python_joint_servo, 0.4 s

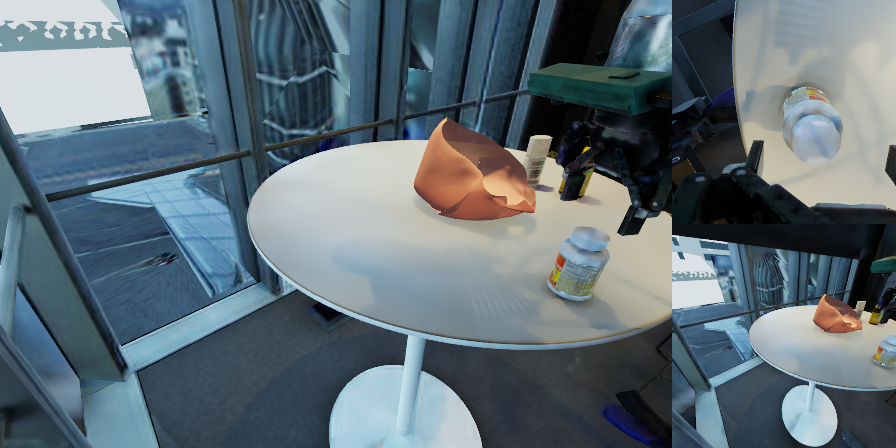R joints 4 -8 8 -151 3 143 124, 412 86 120, 1 0 -100, 91 -41 1, 88. Camera 275 557 328, 74 -45 -50, -53 -85 -3
arm.servo_j([0.073, -0.145, 0.135, -2.642, 0.055, 2.490, 2.170])
arm.gripper.move(0.088)

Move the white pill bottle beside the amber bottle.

arm.servo_j([0.067, 0.052, 0.134, -2.654, 0.005, 2.688, 2.201])
